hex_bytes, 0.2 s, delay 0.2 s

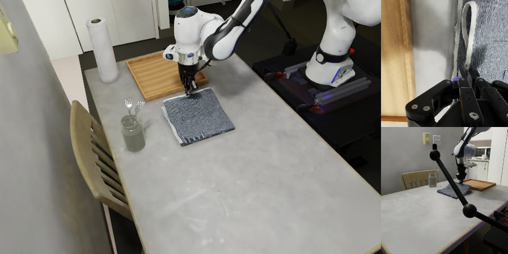R -8 730 826, 0 100 1, 44 1 -90, 9. Camera 803, 0 75 66, 100 0 0

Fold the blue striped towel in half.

8017DA83B800800800FFC
